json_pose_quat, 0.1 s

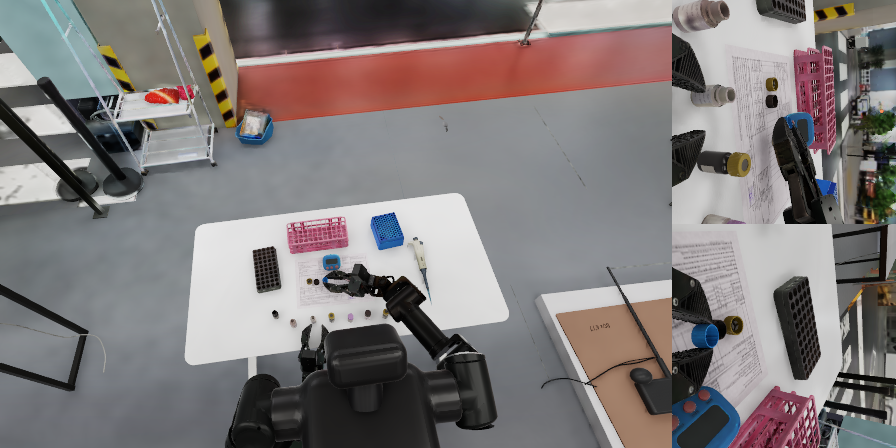R 499 62 34, 38 83 -41, 92 -40 4, 20. L 326 112 23, 94 -15 -31, -16 -99 -1, 34. Camera -100 46 1366, 54 -3 -84, -10 -99 -3
{"right": {"position": [0.499, 0.062, 0.034], "rotation": [0.285, -0.696, -0.467, -0.465], "gripper": 0.020}, "left": {"position": [0.326, 0.112, 0.023], "rotation": [0.045, 0.807, -0.068, 0.585], "gripper": 0.034}}

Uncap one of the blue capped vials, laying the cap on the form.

{"right": {"position": [0.503, 0.066, 0.028], "rotation": [0.296, -0.709, -0.450, -0.455], "gripper": 0.007}, "left": {"position": [0.320, 0.097, 0.026], "rotation": [0.050, 0.807, -0.069, 0.585], "gripper": 0.035}}
